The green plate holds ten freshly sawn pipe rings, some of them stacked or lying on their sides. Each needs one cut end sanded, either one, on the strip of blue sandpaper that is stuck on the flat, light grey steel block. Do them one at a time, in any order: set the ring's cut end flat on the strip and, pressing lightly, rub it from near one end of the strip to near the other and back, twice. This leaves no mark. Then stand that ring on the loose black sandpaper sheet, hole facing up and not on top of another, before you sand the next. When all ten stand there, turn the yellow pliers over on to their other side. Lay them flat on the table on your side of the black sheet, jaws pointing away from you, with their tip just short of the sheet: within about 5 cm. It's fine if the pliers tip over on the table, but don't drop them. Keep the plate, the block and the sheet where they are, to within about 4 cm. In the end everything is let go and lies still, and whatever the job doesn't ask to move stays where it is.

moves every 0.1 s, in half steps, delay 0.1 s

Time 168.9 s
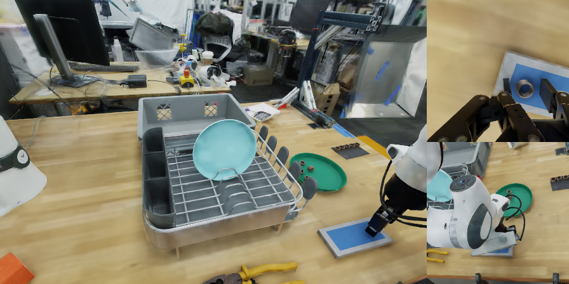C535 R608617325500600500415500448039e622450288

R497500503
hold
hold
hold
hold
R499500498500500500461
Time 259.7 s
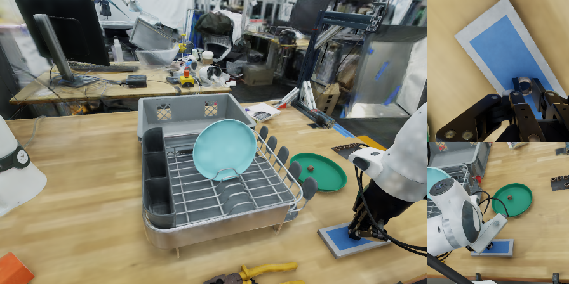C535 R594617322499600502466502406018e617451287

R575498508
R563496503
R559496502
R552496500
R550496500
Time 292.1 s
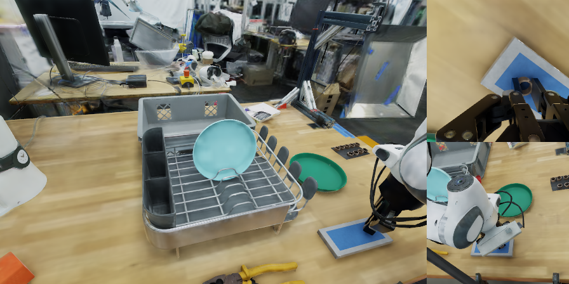C535 R606617326499600501437500422018e619451288

R543504496
R538504495
R534504495
R527504494
R523504493
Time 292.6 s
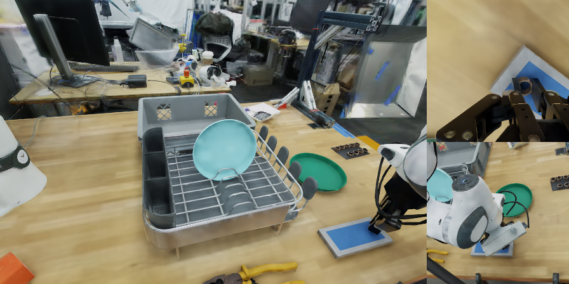C535 R609617326499600501437500422018e621451289

R521504494
R500500500500500500490
hold
hold
hold
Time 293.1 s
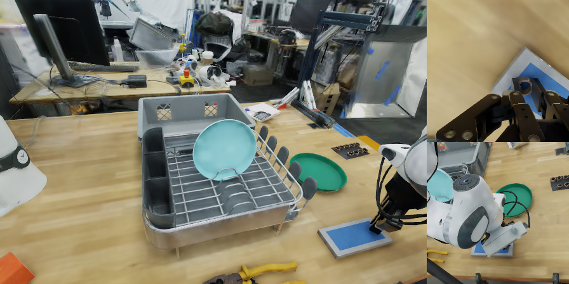C535 R609617326499600501437500422018e621451289

hold
hold
hold
hold
R500474500
R500448500
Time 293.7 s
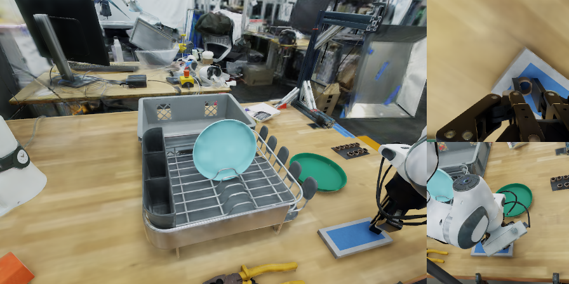C535 R609617326499600501438500422018e622450287

R505436526500490500490
R498430546499480502490
R496436559497474503490
R502450574497472503490
R505464586496468501490
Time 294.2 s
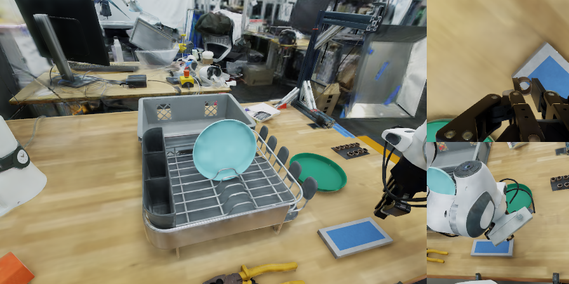C535 R613609334500600502446502416018e624446282

R507476592496466501490
R511484597496464499490
R516492601496462499490
R520498602493464498490
R519504605493462498490
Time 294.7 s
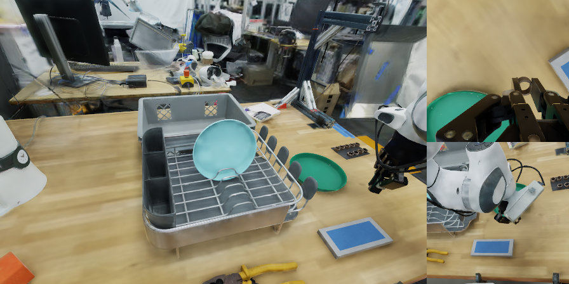C535 R616603349499600503464503407018e627446283

R517508605493462498490
R513510606495462497490
R509514606495462497490
R507514606493462498490
R507516606494462500490
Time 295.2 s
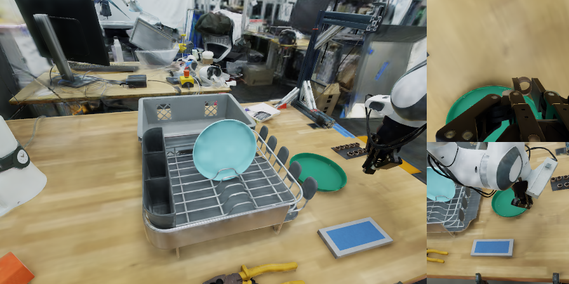C535 R622603367500600503486503401018e627450291

R508518608494462500490
R508520608494462500490
R507520606494462500490
R505524607494462500490
R506528609496462499490
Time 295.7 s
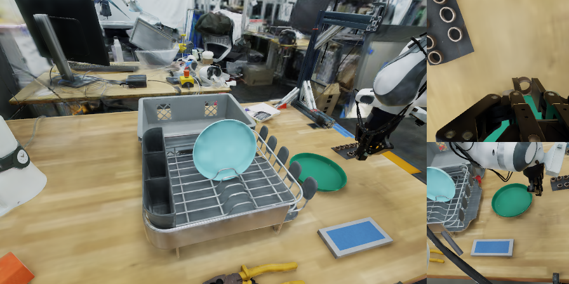C535 R626605384500600502508502400018e628457301

R505530607496462499490e516566572
R497526580494472500490e514554556
R495536564494476502490
R494540552494480502490
R492542546494480502490
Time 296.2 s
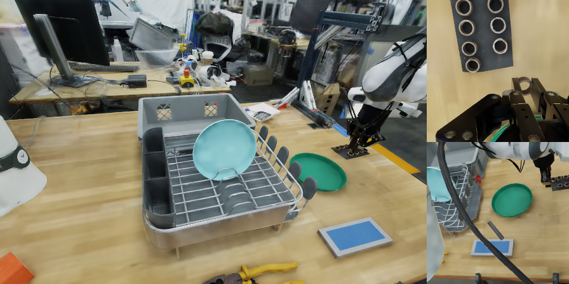C535 R631609399501600502527502404018e631466311

R491540542494482502490
R487530535496486501490
R489524526496490501490
R488520518496494501490
R489518513496494501490
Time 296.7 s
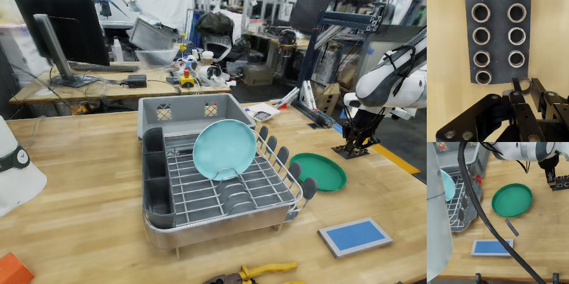C535 R632615403501600501532501405018e632471315

R491518513
R491520513
R491520513
R489518513
R487512514
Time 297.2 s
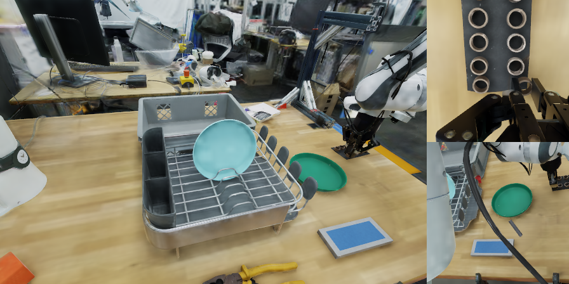C535 R634618402501600500533500406018e633473317

R483508515
R482504516
R482502516
R482502516
R485504513
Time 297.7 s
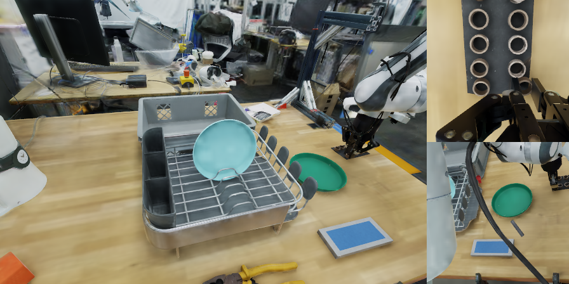C535 R634619403501600500534500406018e633474317

R490504507
R496504501
hold
hold
R501496498
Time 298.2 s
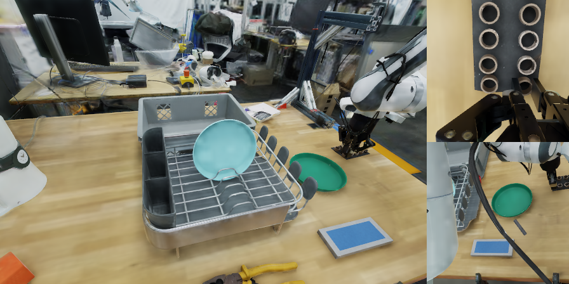C535 R632620405500600500535500406018e633475318

R501496498
R501496498
R501496498
R501498498
R501498498
R501498498
R501498498
R501498498
R501498498
R501498498
R501498498
R501498498
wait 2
R499498498500500500516
R499500498500500500516
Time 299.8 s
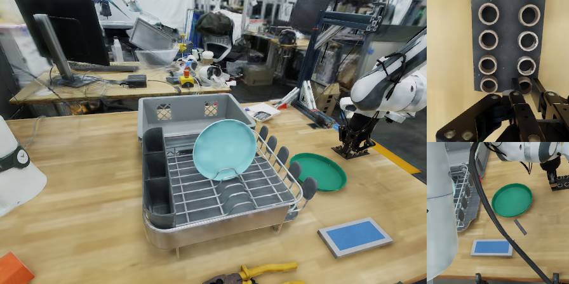C535 R632619405500600500535500406018e633475318

R499490496500500500516
R500480494500500500508
R500450492500504500500
R499424490500508500500
R495404474500524500500
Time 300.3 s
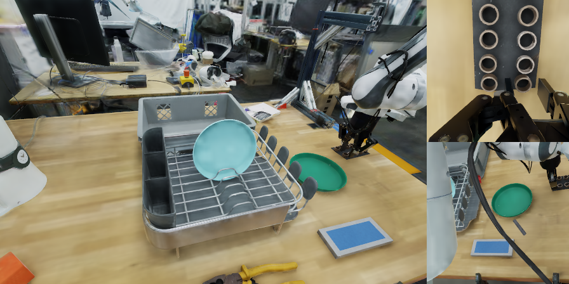C535 R632617405500600500535500406034e633473317

R490396457501540498500
R480404431501552498500
R473416410501558498500
R467432399501558498500
R466442395501558498500
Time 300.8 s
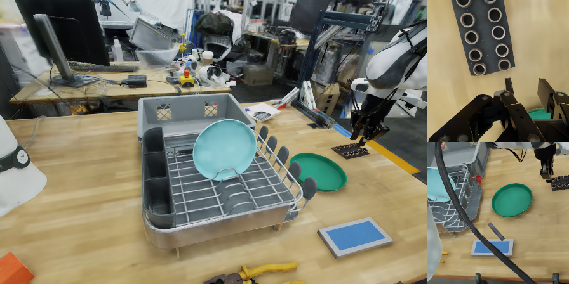C535 R631600398501600500511500401034e631462307

R474458416504544499500
R475464420506544498500
R475466420506546498500
R480472437508540498500
R475472434510540497500
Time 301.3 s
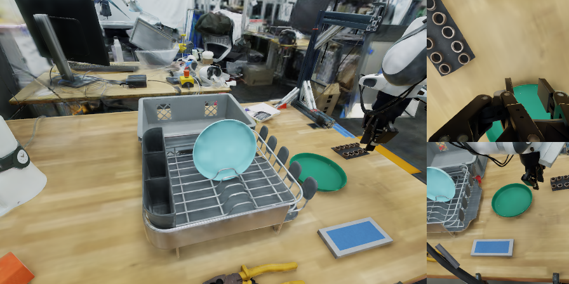C535 R626593382502600498483498402034e629452294

R472470429510544497500
R475476441510538497500
R469474436510540497500
R466474433512544497500
R470478446512538499500
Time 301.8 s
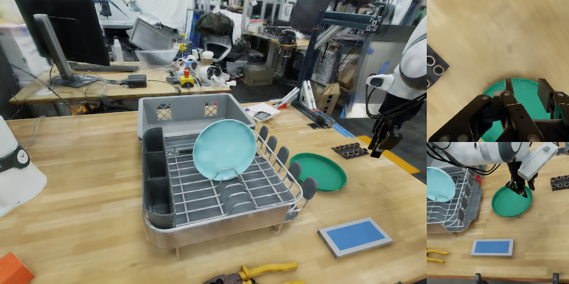C535 R621589367504600498458500409034e631446283

R464478439512540499500
R461476434510544499500
R466480447510538499500
R459478443511540501500
R455478438513544501500
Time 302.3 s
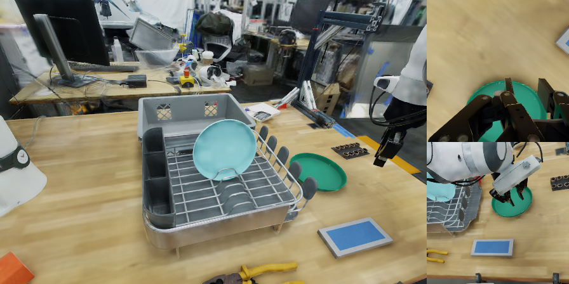C535 R616587356506600499439503421034e633442274

R461482449511538501500
R451482443511540503500
R444482441511544503500
R451484451511538501500
R446486447511540501500
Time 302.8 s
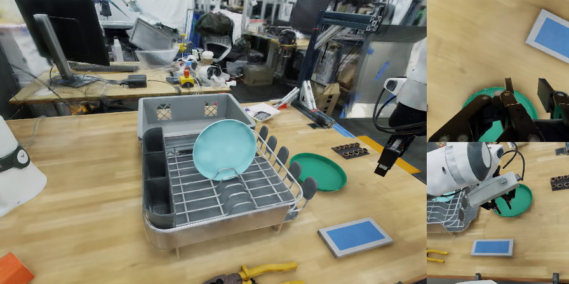C535 R609585344507600500422505438034e637440266

R440486442511544501500
R449488452511538501500
R442486448511540501500
R439486445511544501500
R446488455509538502500
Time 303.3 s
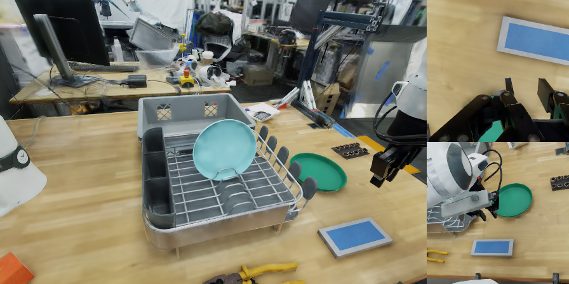C535 R600584333508600502408508461034e639439259

R440490450508540500500
R437490447508544500500
R444490456506538500500
R436492451506540500500
R432492449506544500500
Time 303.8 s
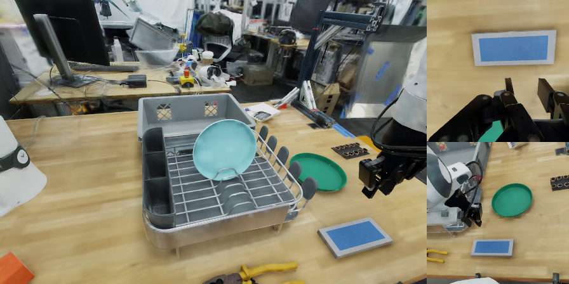C535 R591583324509600503402509481034e638438255

R439494455504538501500
R430494451504540501500
R424496451507546502500
R432496459504540501500
R424496457504542501500
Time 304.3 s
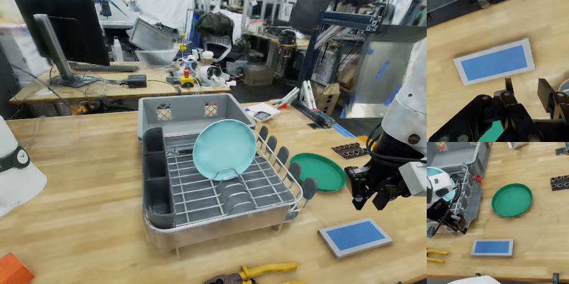C535 R581583316510599505401510505034e636438253

R415498457504546501500
R424500465502540501500
R415506464502542501500
R408512461502546501500
R416512468500540500500
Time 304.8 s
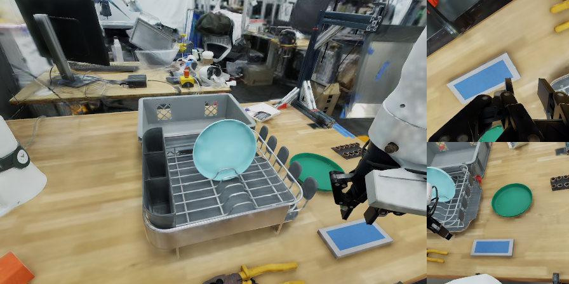C535 R570582308511599507405508529034e634438252

R407516466500540500500
R400518464502544499500
R413518471502538499500
R406520468502540499500
R402522469504544499500
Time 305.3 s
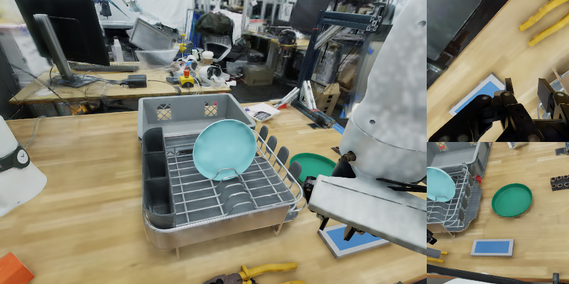C535 R558583302512599507415506552034e627439256

R412520475502538499500
R405524473502540499500
R399528472504544501500
R411526477504538499500
R404530475504540499500
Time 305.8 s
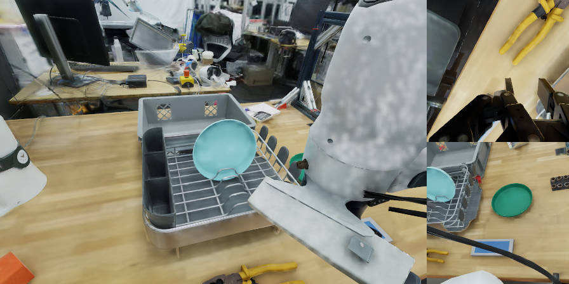C535 R545585298513599508430504571034e620442261

R397534475504544499500
R409530480504538501500
R403536480504540501500
R399542481504544501500
R413538485504538499500
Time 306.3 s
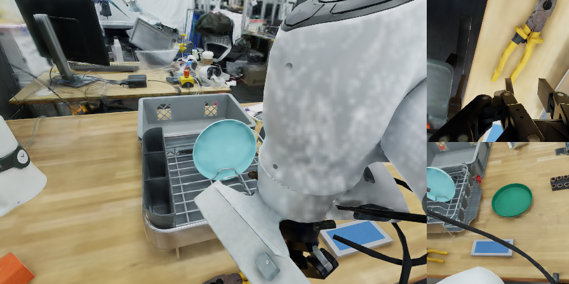C535 R532588294514599508448501585034e610446267

R411546488504538499500
R416550490504538499500
R419550492506536500500
R434544494504528499500
R446544494504524499500e436540493
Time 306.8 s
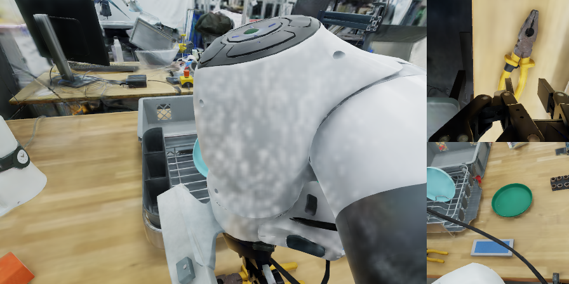C535 R521594291515599507468498595034e601452271

R456544498504520499500e441536483
R461542494504520501500
R462538490502518501500
R464536489501516504500
R465534493501514504500
